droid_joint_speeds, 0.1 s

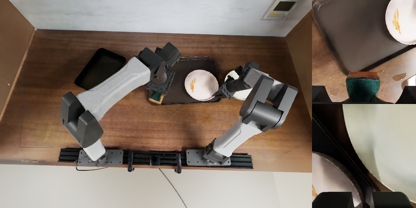R joints -26 111 66 -39 -22 16, 314 -319 19, 25 29 -92, -60 -70 -39, 2. L joints -44 104 96 -65 -3 -20, 261 -16 174, 25 -17 -95, -41 -91 5, 39. Camera -31 1 808, 35 -1 -94, 0 -100 1

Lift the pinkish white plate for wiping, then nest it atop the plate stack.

[0.00, -0.14, 0.11, -0.22, 0.00, 0.00, 1.00, -0.17, 0.05, 0.10, -0.15, -0.22, -0.58, 0.52]
